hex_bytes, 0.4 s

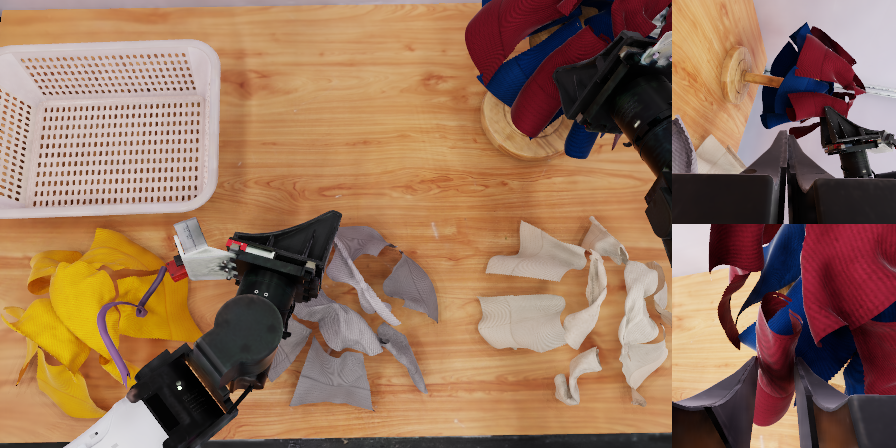R 270 558 341, -19 37 91, 95 32 7, 27. L -13 597 180, 26 23 94, 7 -97 22, 0. Camera 823, 0 96 28, 100 0 0

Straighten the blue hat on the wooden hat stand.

9B775B739804803802FFF7FB7FA8007F180880BB8B
